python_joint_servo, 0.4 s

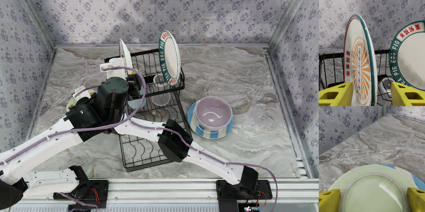R joints 67 165 150 -8 25 12, 349 342 87, 71 59 -37, 63 -77 -2, 69. L joints -55 63 61 -17 -43 -24, 291 110 347, 96 -14 -25, -9 -98 19, 37. Camera -186 3 947, 51 1 -86, 0 -100 -1
right.servo_j([1.165, 2.886, 2.614, -0.148, 0.442, 0.203])
right.gripper.move(0.069)
left.servo_j([-0.952, 1.094, 1.070, -0.303, -0.742, -0.425])
left.gripper.move(0.037)

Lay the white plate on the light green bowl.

right.servo_j([1.154, 2.880, 2.600, -0.165, 0.424, 0.172])
right.gripper.move(0.058)
left.servo_j([-0.942, 1.113, 1.063, -0.275, -0.710, -0.397])
left.gripper.move(0.038)
